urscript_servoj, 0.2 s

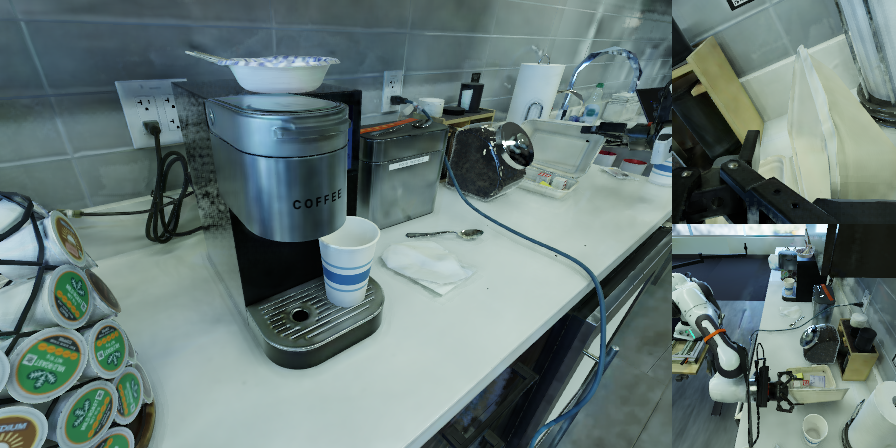R joints -51 59 7 -60 96 128 84, 730 -556 149, 98 11 -15, 4 -90 -43, 89. Camera 334 633 387, 72 -50 -49, -56 -83 1
servoj([-0.8975, 1.0265, 0.1215, -1.0505, 1.6812, 2.2366, 1.4637])
rq_move(0)

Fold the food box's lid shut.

servoj([-0.8086, 0.7292, 0.0518, -1.4057, 1.5308, 2.3271, 1.2667])
